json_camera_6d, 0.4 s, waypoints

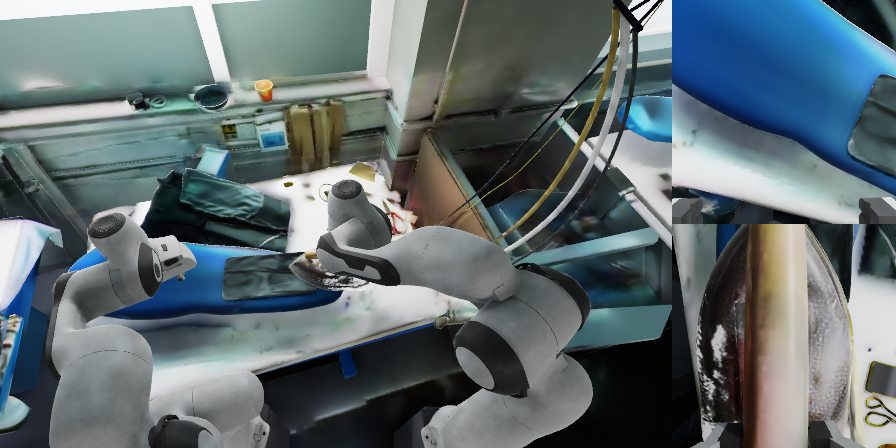R 22 79 1081, 0 56 83, -14 -82 55, 29. L -440 154 954, -1 54 84, 87 -41 28, 78. Camera 1210, 0 -57 -82
{"right": {"position": [0.022, 0.079, 1.081], "rotation": [-0.990, 0.115, -0.083, -0.142, -0.821, 0.552], "gripper": 0.029}, "left": {"position": [-0.440, 0.154, 0.954], "rotation": [-0.500, -0.731, 0.465, 0.866, -0.414, 0.280], "gripper": 0.078}}

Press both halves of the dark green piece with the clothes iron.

{"right": {"position": [-0.103, 0.079, 1.084], "rotation": [-0.996, 0.077, -0.053, -0.094, -0.825, 0.558], "gripper": 0.000}, "left": {"position": [-0.441, 0.154, 0.954], "rotation": [-0.500, -0.731, 0.465, 0.866, -0.414, 0.280], "gripper": 0.078}}
